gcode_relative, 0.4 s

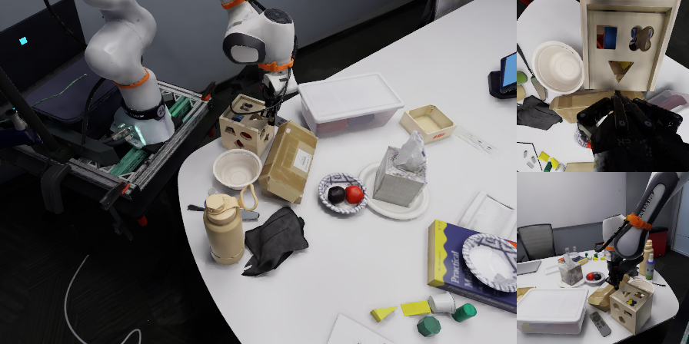R 383 134 131, -1 0 -100, 1 100 0, 0. Camera 662 -571 834, -26 56 -79, 91 42 0

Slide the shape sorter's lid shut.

G91 G1 X-0.3 Y0.0 Z0.2 A0.0 B0.0 C0.0 S0.1
